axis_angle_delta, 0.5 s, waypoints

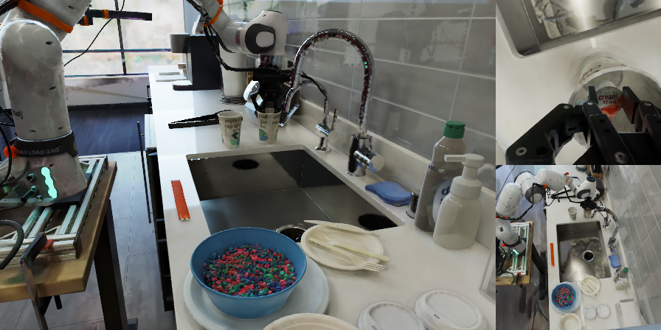R 623 290 84, -1 0 -100, -97 26 1, 32. Camera 277 -892 403, 21 91 -37, 97 -22 0

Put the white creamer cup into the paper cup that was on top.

position: -0.3 -0.1 0.0; rotation: 0.27 -0.96 0.02 0.7; gripper: 0.0
